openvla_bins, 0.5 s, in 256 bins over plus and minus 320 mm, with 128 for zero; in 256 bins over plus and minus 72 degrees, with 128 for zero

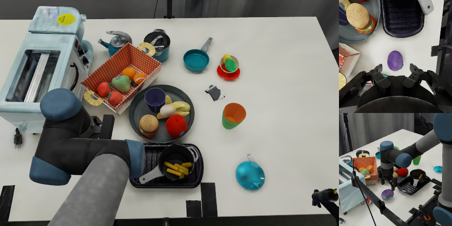R -233 112 745, 0 46 89, -6 89 -46, 85. Camera 811, 0 -46 -89

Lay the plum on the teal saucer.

127 134 141 128 129 130 254
